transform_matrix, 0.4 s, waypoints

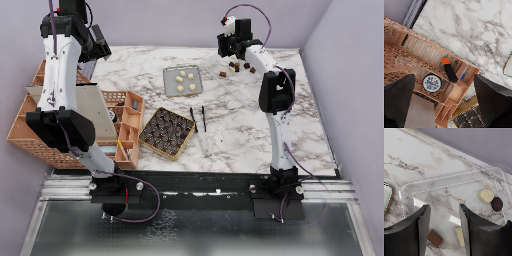R 644 -125 113, 76 39 -53, 48 -88 4, 40. L 373 377 293, 55 33 -77, 52 -86 0, 86. Camera -189 15 839, 48 1 -88, 2 -100 0
right matrix: 0.446 0.479 0.756 0.644 0.280 -0.877 0.390 -0.125 0.850 0.037 -0.525 0.113; gripper: 0.040
left matrix: 0.657 0.517 0.548 0.373 0.394 -0.856 0.334 0.377 0.642 -0.004 -0.767 0.293; gripper: 0.086

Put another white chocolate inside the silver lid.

right matrix: 0.454 0.539 0.709 0.671 0.347 -0.840 0.417 -0.266 0.821 0.056 -0.569 0.086
left matrix: 0.658 0.518 0.547 0.373 0.395 -0.856 0.334 0.377 0.641 -0.003 -0.767 0.292
